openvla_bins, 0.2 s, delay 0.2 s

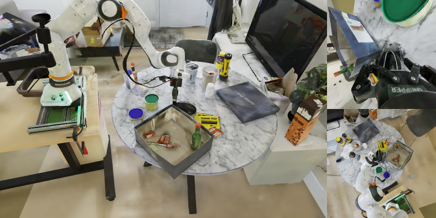R 67 -24 1289, -7 99 10, 8 -9 99, 88. Camera 907, -1 -73 -68

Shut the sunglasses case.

128 128 128 128 128 128 242
